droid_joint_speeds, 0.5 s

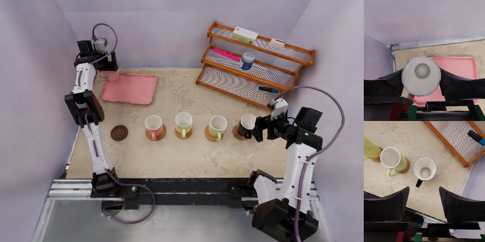R joints -30 50 46 -49 -36 -37, 226 -336 177, 71 26 -66, 34 -94 -1, 85. L joints 14 148 140 -31 17 12, 652 422 118, 79 -11 -60, -13 -99 1, 81. Camera -109 11 851, 48 -1 -88, 0 -100 0

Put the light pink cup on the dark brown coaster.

[0.00, 0.00, 0.00, 0.00, 0.00, 0.00, 0.00, -0.03, -0.90, -1.05, 0.32, -0.18, -0.14, 0.53]
